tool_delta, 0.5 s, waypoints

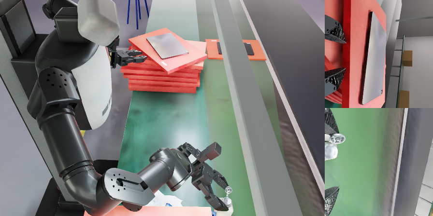R 242 887 457, 72 58 -38, -27 -28 -92, 91. L -106 788 1278, 80 21 56, 57 0 -82, 48. Camera 1013, 0 68 73, 100 0 0

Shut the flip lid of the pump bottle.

R505525500500500500501 L506502512499501500501
